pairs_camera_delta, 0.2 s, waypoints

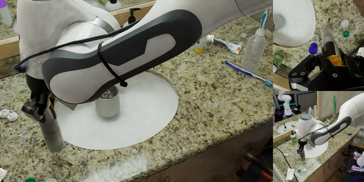R -217 50 775, -20 62 76, -36 67 -65, 38. Camera 771, 0 -71 -71

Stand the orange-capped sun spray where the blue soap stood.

position x=-71 y=+26 z=-7 rotation rx=-1.2 ry=-5.5 rz=-6.4 grip=-38
